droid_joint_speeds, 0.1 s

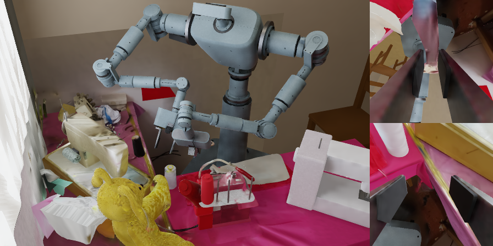R joints 15 82 -9 -115 22 104 89, 363 -140 100, 59 -4 -81, 20 -96 19, 64. L joints -3 107 -35 -65 -64 115 -84, 303 0 102, -54 -8 -84, 21 -98 -4, 20. Camera 1469 558 1132, -73 -39 -56, -47 88 0

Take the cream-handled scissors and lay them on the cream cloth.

[0.04, -0.53, -0.44, -0.22, -0.81, -0.09, 0.53, 0.27, 0.03, -0.11, 0.43, 0.00, -0.18, 0.53, 1.05, 0.98]
